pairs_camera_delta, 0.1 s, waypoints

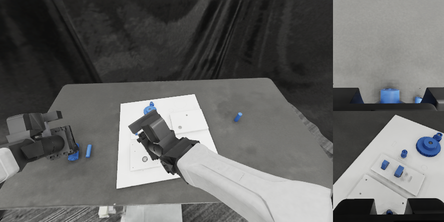R -51 141 537, -44 2 90, 76 -53 39, 9. L -364 154 544, -16 6 99, 95 -27 17, 29. Camera 544, -2 -61 -79

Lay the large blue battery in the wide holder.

R: position x=-1 y=-3 z=-3 rotation rx=-0.1 ry=-0.2 rz=+0.2 grip=+27 | L: position x=+1 y=-2 z=-3 rotation rx=-0.2 ry=+0.1 rz=+0.7 grip=-29
